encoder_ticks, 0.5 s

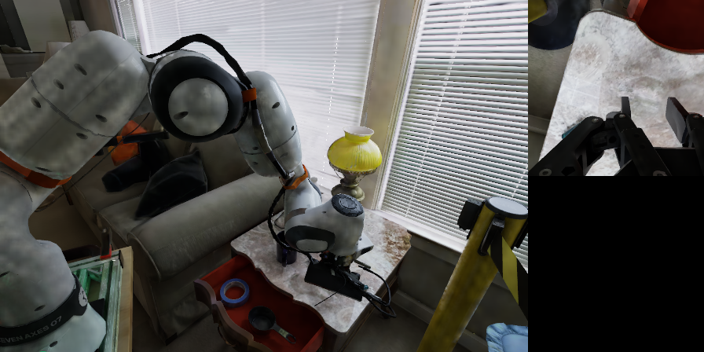R joints -6 51 4 -106 25 163 -70, 637 -23 87, 14 16 -98, -67 74 3, 40. Camera 236 -437 728, 36 82 -45, 92 -40 0
1978,2629,2090,841,2334,3902,1253,40

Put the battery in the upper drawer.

2109,2745,1966,1038,2381,3861,1589,39
